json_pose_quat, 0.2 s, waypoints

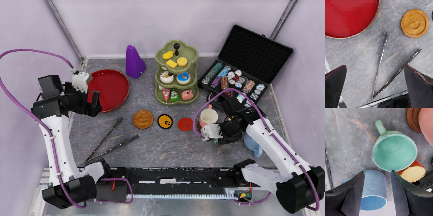R 161 -252 126, 6 16 -98, 97 20 9, 41. L 241 329 271, 66 -24 -71, -34 -94 0, 86. Camera -163 5 954, 49 4 -87, 2 -100 -3
{"right": {"position": [0.161, -0.252, 0.126], "rotation": [0.027, -0.626, -0.775, -0.083], "gripper": 0.041}, "left": {"position": [0.241, 0.329, 0.271], "rotation": [0.066, 0.911, -0.158, 0.375], "gripper": 0.086}}

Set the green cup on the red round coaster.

{"right": {"position": [0.167, -0.264, 0.125], "rotation": [0.000, -0.604, -0.790, -0.108], "gripper": 0.040}, "left": {"position": [0.240, 0.329, 0.271], "rotation": [0.065, 0.911, -0.159, 0.375], "gripper": 0.087}}
